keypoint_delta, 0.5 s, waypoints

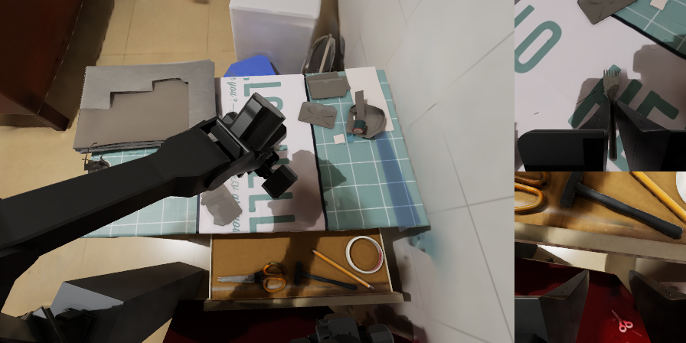R 153 573 -157, -2 93 37, 99 -5 16, 39. L 18 472 202, 37 83 41, 67 7 -74, 4. Camera 519, 0 95 32, 100 0 0

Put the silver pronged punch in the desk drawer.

R500500500495500499504500501 L476516343496500507506497502
